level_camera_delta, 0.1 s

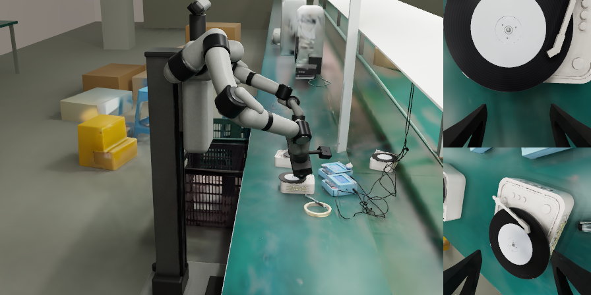R 287 742 1801, 11 79 61, 12 60 -79, 66. L 324 784 2166, -8 96 -28, -97 -1 25, 60. Base. Camera 840, 0 34 94, 100 0 0

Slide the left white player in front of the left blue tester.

R510500501497496494490 L499512497502500500499 B500500500
